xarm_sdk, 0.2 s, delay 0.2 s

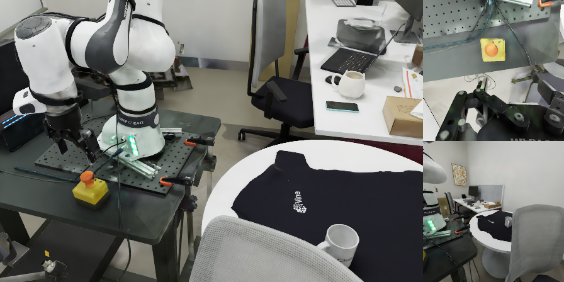R -18 -290 304, 1 7 -100, 99 -17 0, 88. Camera 517 -877 907, -24 76 -61, 95 31 0
arm.set_servo_cartesian([-17.6, -290.2, 304.1, -179.9, -3.8, 80.4])
arm.set_gripper_position(850)

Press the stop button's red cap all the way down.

arm.set_servo_cartesian([-30.0, -270.4, 286.7, -179.9, -7.1, 81.4])
arm.set_gripper_position(430)
